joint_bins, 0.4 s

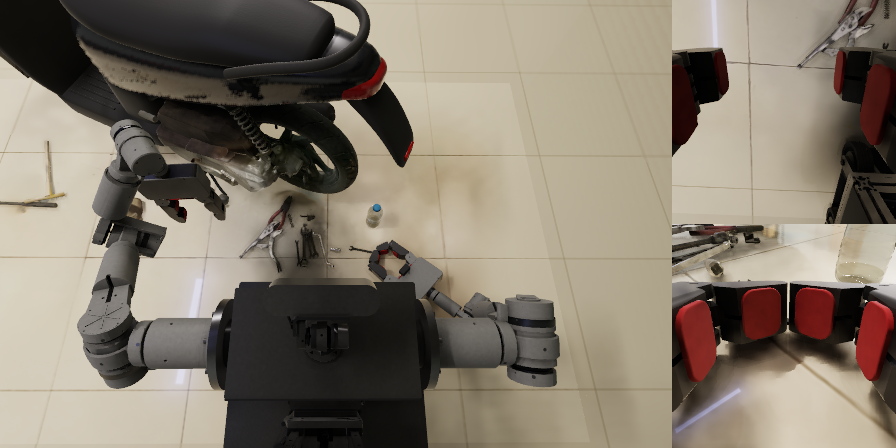R joints 107 -67 -18 23 -123 -67 9, 392 -184 20, 66 69 -31, 72 -70 -1, 1. L joints -142 -70 122 -106 -56 133 -56, 416 417 341, -1 -1 -100, 2 -100 1, 106. Camera -28 -15 1425, 36 -1 -93, 0 -100 1

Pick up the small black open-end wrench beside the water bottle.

130 128 127 124 128 127 133 0 128 128 128 128 128 128 128 255
